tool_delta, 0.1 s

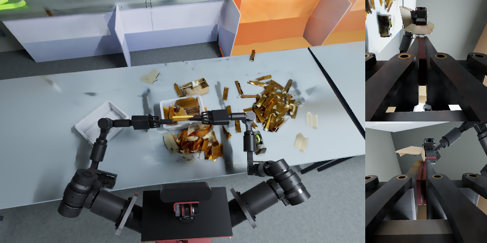R 55 1037 586, -100 -1 -5, 5 -13 -99, 1. L -74 1032 563, 100 1 5, 0 -99 13, 0. Camera 1313, 0 88 48, 100 0 0

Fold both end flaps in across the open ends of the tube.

R500500500500500500499 L508500502500500500500
